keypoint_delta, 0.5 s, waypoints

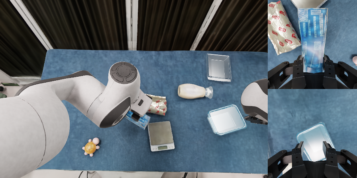R 443 703 198, 0 100 0, -17 0 -99, 42. L -30 745 215, -2 100 -1, -54 -2 -84, 36. Camera 856, 0 92 38, 100 0 0

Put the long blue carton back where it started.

R500501501500500494501500503 L352515568495501502513500499
